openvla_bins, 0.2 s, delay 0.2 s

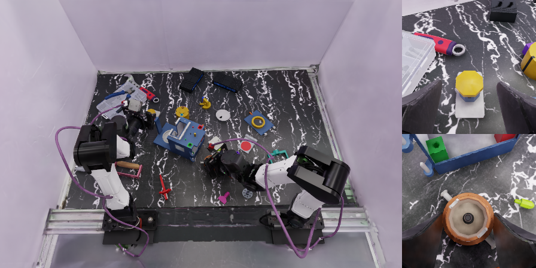R 43 114 1005, -60 -28 75, 72 -60 35, 60. L -238 -95 1074, 34 -75 56, 94 29 -17, 66. Camera 962, -1 -50 -87

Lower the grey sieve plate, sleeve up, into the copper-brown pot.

129 128 126 128 128 128 255 128 128 128 128 128 128 195
